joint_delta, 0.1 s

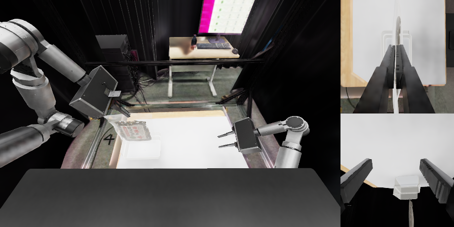R joints 113 -79 -66 -93 47 122 98, 419 -278 131, 11 63 -77, -99 17 1, 55. L joints -145 -86 121 -122 -74 127 -1, 429 174 372, 2 -42 -91, -100 -3 0, 2. Torso joints 544. Base. Head 0 52. Camera 143 -1 738, 62 1 -79, 0 -100 -1

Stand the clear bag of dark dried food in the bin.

R500500500500500500500499 L505500500500505497506498 E500500
